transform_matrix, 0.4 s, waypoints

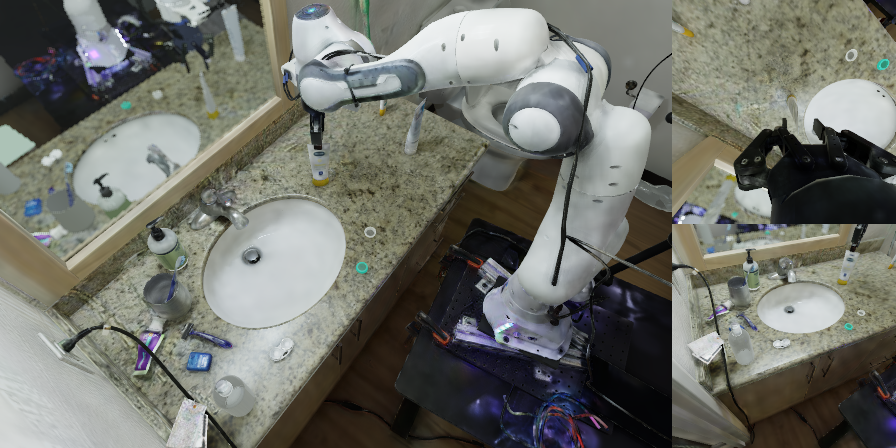R 630 -86 184, 0 -1 -100, -47 88 0, 52. Camera 209 555 974, 27 -46 -85, -87 -50 0
matrix: -0.881 -0.473 -0.004 0.630 -0.472 0.881 -0.008 -0.086 0.007 -0.005 -1.000 0.184; gripper: 0.052

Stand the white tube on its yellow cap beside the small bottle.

matrix: -0.825 -0.564 -0.006 0.629 -0.565 0.825 0.000 -0.088 0.005 0.003 -1.000 0.116
